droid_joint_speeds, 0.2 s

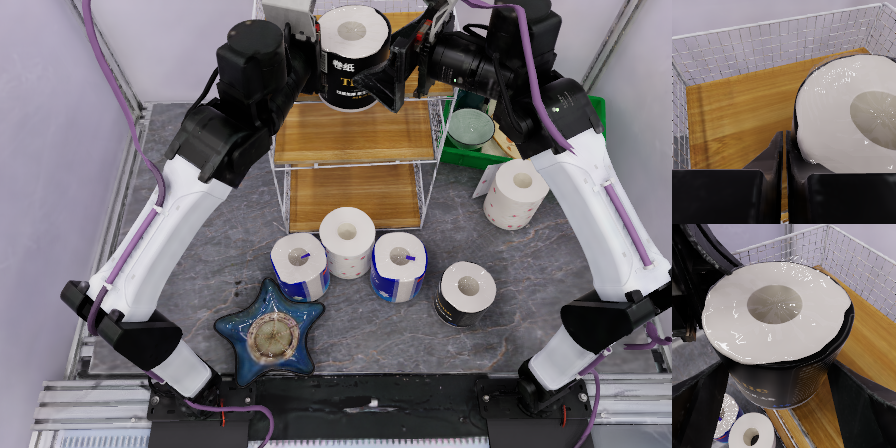R joints 28 95 120 -30 -30 -2, 362 -15 491, 52 85 -6, 85 -52 0, 80. L joints -38 92 116 -29 -19 -2, 401 70 481, 95 -31 -9, -31 -95 2, 0. Camera -155 24 956, 49 3 -87, 0 -100 -3

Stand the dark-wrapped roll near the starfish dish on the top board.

[-0.03, -0.14, -0.37, 0.25, 0.12, -0.01, 0.10, 0.11, -0.22, -0.32, 0.11, 0.06, 0.04, 1.00]
